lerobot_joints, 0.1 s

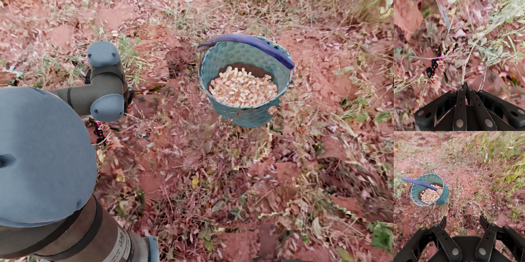R joints -71 -52 -112 -76 82 16, 373 -360 485, 51 2 -86, 2 -100 -1, 88. L joints -76 -104 -121 -39 98 -48, 518 335 110, 8 16 -98, 89 -46 0, 4. Camera 75 6 813, 47 6 -88, 8 -100 -3
{"right_j1.pos": -71.4, "right_j2.pos": -52.4, "right_j3.pos": -111.8, "right_j4.pos": -76.5, "right_j5.pos": 81.7, "right_j6.pos": 15.5, "right_grip.pos": 100, "left_j1.pos": -76.2, "left_j2.pos": -103.7, "left_j3.pos": -121.0, "left_j4.pos": -38.8, "left_j5.pos": 97.8, "left_j6.pos": -48.2, "left_grip.pos": 5}

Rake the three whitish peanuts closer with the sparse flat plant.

{"right_j1.pos": -71.4, "right_j2.pos": -52.4, "right_j3.pos": -111.8, "right_j4.pos": -76.5, "right_j5.pos": 81.7, "right_j6.pos": 15.5, "right_grip.pos": 100, "left_j1.pos": -69.5, "left_j2.pos": -90.8, "left_j3.pos": -139.7, "left_j4.pos": -30.4, "left_j5.pos": 95.1, "left_j6.pos": -28.8, "left_grip.pos": 0}
